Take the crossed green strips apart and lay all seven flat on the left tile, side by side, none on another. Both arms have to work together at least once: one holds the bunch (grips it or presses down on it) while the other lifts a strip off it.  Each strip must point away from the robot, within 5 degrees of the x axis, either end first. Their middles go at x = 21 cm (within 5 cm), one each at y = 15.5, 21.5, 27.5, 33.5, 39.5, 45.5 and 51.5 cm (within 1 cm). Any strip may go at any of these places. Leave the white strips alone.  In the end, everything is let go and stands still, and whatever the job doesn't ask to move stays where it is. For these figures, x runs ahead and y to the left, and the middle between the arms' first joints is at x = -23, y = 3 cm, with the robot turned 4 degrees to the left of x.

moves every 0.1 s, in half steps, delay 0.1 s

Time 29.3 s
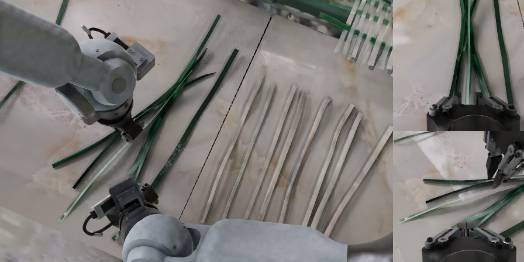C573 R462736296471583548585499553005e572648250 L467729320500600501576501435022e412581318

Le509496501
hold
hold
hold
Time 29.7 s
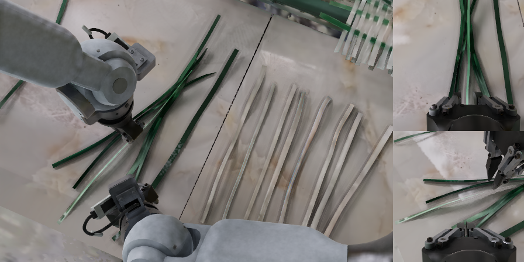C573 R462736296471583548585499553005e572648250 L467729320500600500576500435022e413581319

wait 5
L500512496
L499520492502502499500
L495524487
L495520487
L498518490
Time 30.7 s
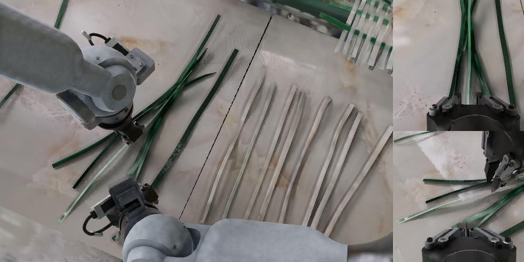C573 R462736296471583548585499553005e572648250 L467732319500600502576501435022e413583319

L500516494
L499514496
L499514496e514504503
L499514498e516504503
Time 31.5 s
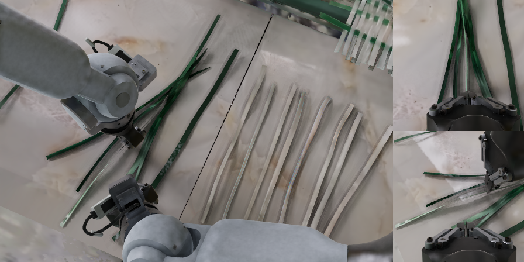C573 R462736296471583548585499553005e572648250 L467736319500600501576501435001e417585320

L499502496
L498502494
L499502496
L499502496
L499502496
hold
L499494496
L499486496
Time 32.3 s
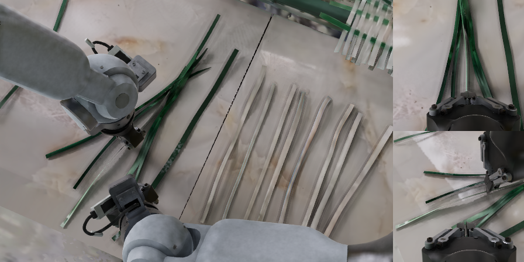C573 R462736296471583548585499553005e572648250 L467737318500600502576501434001e416585320

L499474498
L501468504
L501466502
L501466502
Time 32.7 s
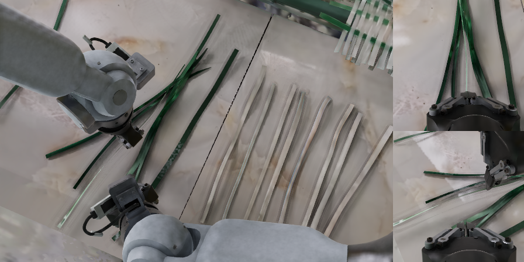C573 R462736296471583548585499553005e572648250 L466732318500600501575501434001e415582319

L501478502
L503490501
hold
hold
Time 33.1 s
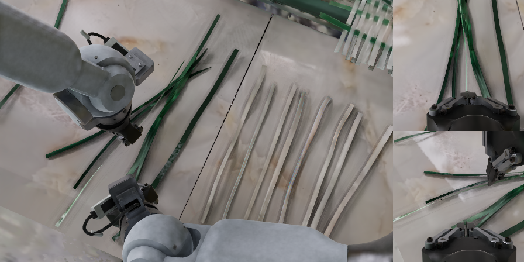C573 R462736296471583548585499553005e572648250 L466729318500600501575501434001e413579318

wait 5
L486500518496500495500
L469500537495498491500
R502486499 L450502559493494488500
R504470499 L450500559489494483500
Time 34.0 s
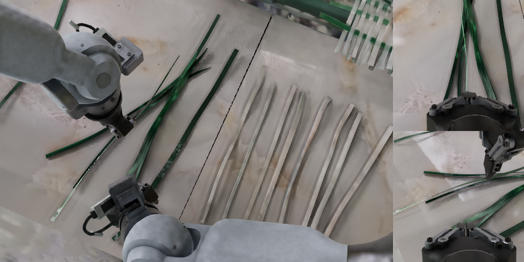C573 R462736296471583548585499553005e572647250 L463728321505600498575495434001e407579317

R501460502 L450500559492492484500
R511442502 L452500561491492482500e463496486
R530434495503504503500 L452500559488494479500e475498490
R534434494503504503500e544472481 L443502564490492485500
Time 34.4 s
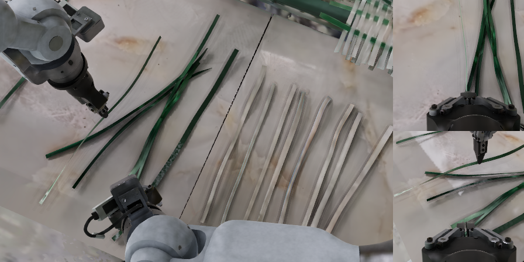C573 R466730294472584547585499552005e576645249 L456728331520597489575478438001e396580313

R538446488500508506540 L444504562490492485500
R550456485496512508540 L452504554489494481500
R559462482496514508540 L445504559489492481500e505524507
R530470495500508504540 L461506538495494491500e521508511
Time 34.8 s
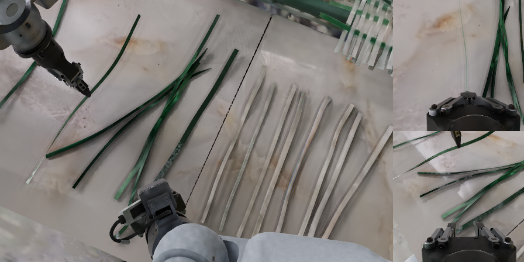C573 R477722290473584547589503546040e586640243 L448727341535592481573461444001e392583312

R531472491498510505540 L458506541495496493500
R546466487496516508531 L462500542490498485500
R562464483495522508516 L440506563492494486500
R532472494498512507506 L460506543497496493500
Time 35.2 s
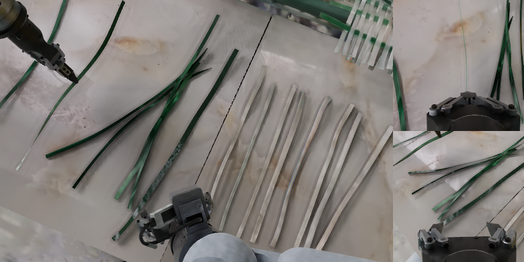C573 R486719286475586545593508537086e594636235 L441727348544586476570450449001e395588314

R533472496500512506500 L465508539499498496500e526530512
R547468489496518508500 L467504542495498491500e533544515
R558464485495522508500 L449510551496498495500
R556462485495522508500e535480423 L455522540
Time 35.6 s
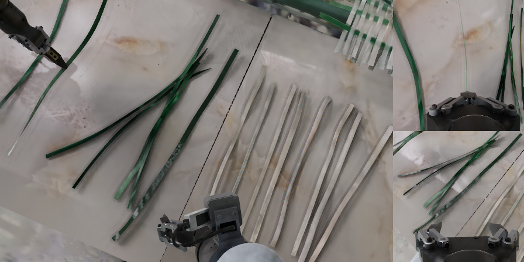C573 R496715282477587544596513525089e601632224 L435727356551582473567443452001e399596316

R556462485495522508500e533478417 L472530528
R556466483495522508500 L485532516
R556464485495520510500 L490526512
R558464485495520508500 L494520507
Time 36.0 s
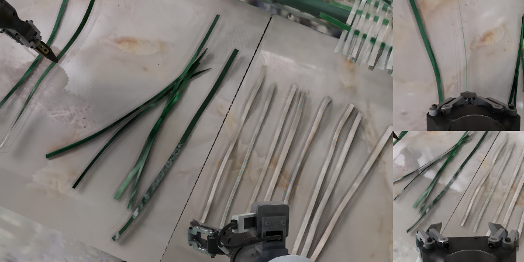C573 R508710277479588542598520509089e607626209 L430732360550582473568443453001e402606317

R563464487496520506500 L500516504
R533472496500512504500e508478448 L501510502
R531476497501508504500e505480451 L500504500
R533476492500508504500
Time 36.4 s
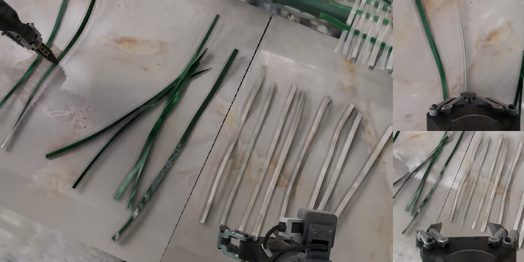C573 R519706274480589540597524496089e610618195 L429735361550582474568444453001e403610317

R540476493499510503500
R528476500501508504500 Le512500504
R523480500501506502500 Le514500503
R520482501 L496502500
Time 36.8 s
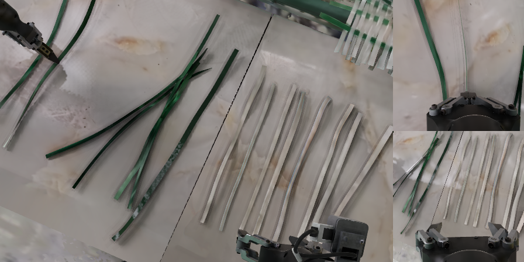C573 R526703271480590539596526490089e611613186 L430735361551582474567443453001e403610317

R515484505503502501500
R510486505
R510486505
R508486505504502500500
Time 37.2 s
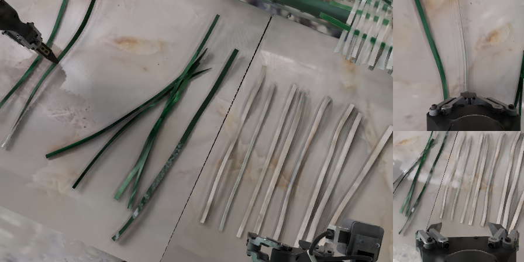C573 R529702269480590539596526488089e611610182 L429735361550582474568444452001e404610317

R508486505
R508486504503502501500
R504488505
R501490508
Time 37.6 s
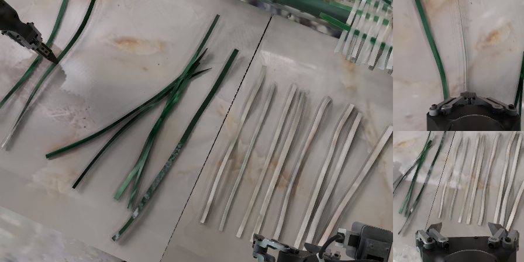C573 R531701269480590539595527486089e611608179 L429735361550582474568444452001e404610317

R499490509
R499490509
R497490510
R497492510
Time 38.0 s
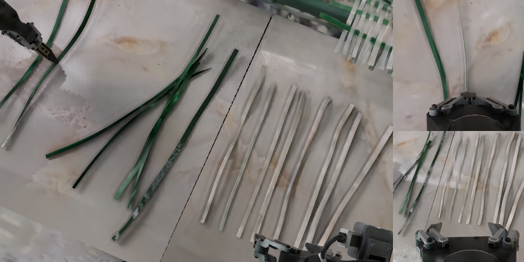C573 R531701269480590539595527486089e611608179 L429735361550582474568444452001e404610317

R498494507
R500496504
hold
hold
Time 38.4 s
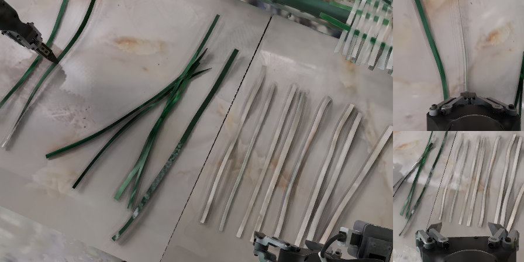C573 R531700270480589540595527487089e611608179 L429735361550582474568444452001e404610317

hold
L500500500500500500514
L500500500500500500509
L500500500500500500506
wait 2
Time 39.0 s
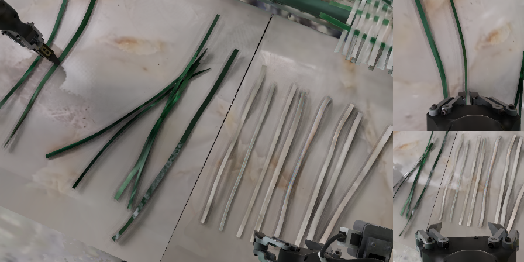C573 R531700270480589540595527487089e611608179 L429735361550582474567444452008e404610317

hold
L493480503
L483460506
L507456489501498502500
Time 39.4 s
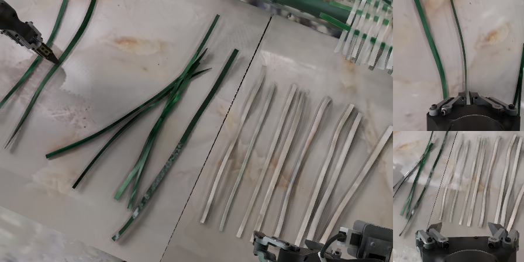C573 R531700270480589540595527487089e611608179 L429733361550582474567444452008e404607317

L533464464501496504500
L553468448499498503500
L554480444501496508515
L555494443503492514515
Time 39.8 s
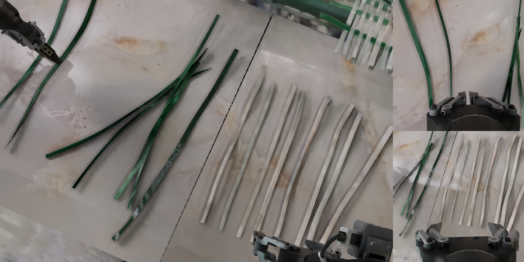C573 R531700270480589540595527487089e611608179 L433727357547585477571448452010e401593317

L563494434500492513511
L542494452500498506500
L541496457502496510500e526458501
L547500455507492519500e537448501
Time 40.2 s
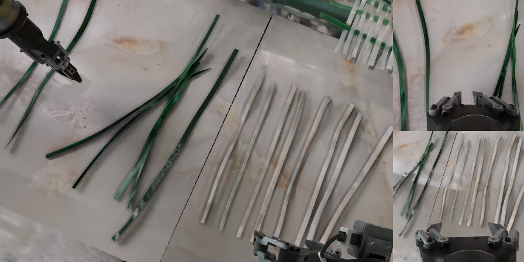C573 R531700270480589540595527487089e611608179 L442727348540590482578456455022e400581315

L560498437506494521500
L558498433505492519500
L560498437505492519500
L558496440505494519500
